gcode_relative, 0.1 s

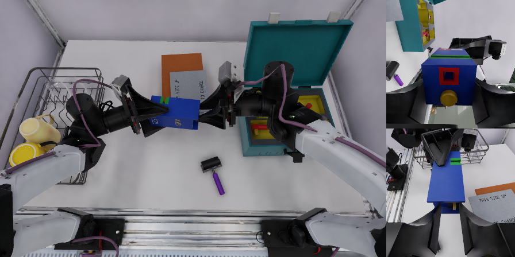R 279 -16 233, 9 98 -15, 99 -10 -3, 31. L 274 75 224, 40 -92 -4, 3 -3 100, 60. Camera -1 0 728, 43 0 -90, 1 -100 0

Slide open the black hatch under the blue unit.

T1 G91 G1 X-4.5 Y0.6 Z0.6 A0.0 B0.0 C0.0 S30.8
T2 G91 G1 X0.0 Y0.0 Z0.0 A0.0 B0.0 C0.0 S40.1
